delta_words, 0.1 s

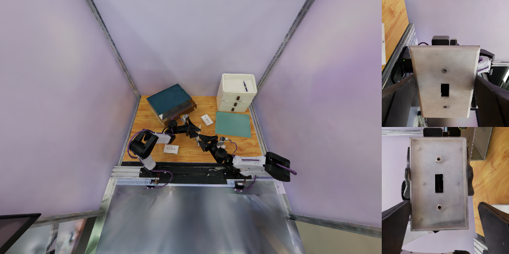R 63 763 353, -47 4 88, 3 100 -3, 85. L 53 760 403, 99 1 13, 1 -100 1, 69. Camera 954, 0 86 50, 100 0 0

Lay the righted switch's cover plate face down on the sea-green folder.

R left 8 up 5 near 3 tipaway 1 ccw 3 open 1 L close 13
